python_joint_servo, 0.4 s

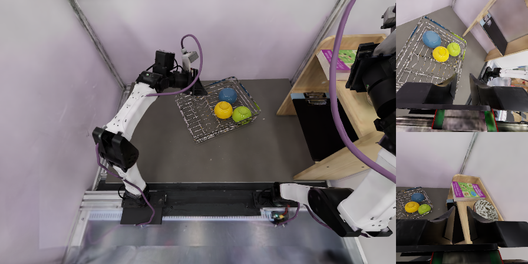R joints 0 73 137 -71 18 -18, 230 -370 569, 94 -30 -13, -24 -91 34, 32. L joints -23 104 108 -38 43 -9, 390 17 320, 30 -86 -41, -70 -49 52, 31. Camera -111 19 854, 49 3 -87, 0 -100 -4
right.servo_j([0.004, 1.278, 2.396, -1.238, 0.318, -0.319])
right.gripper.move(0.032)
left.servo_j([-0.393, 1.818, 1.878, -0.663, 0.743, -0.155])
left.gripper.move(0.031)

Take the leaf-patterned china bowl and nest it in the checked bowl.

right.servo_j([0.125, 1.259, 2.360, -1.235, 0.482, -0.277])
